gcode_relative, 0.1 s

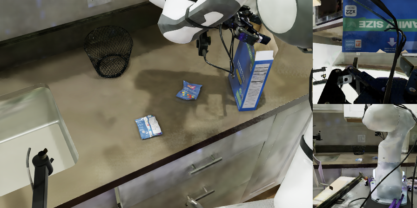R 474 -78 270, -17 -90 -39, 98 -19 0, 88. Camera -243 352 824, 66 -11 -74, -16 -99 0

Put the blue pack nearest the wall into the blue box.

G91 G1 X0.7 Y1.9 Z1.7 A0.5 B0.4 C0.2 S88.4
